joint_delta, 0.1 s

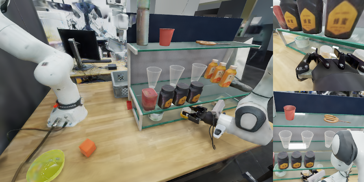R joints -8 47 7 -135 151 103 -7, 569 120 71, 87 45 -22, 46 -89 1, 72. Camera 180 577 537, 80 -25 -55, -28 -96 3

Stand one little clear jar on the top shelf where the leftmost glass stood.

R494502506506503516504499
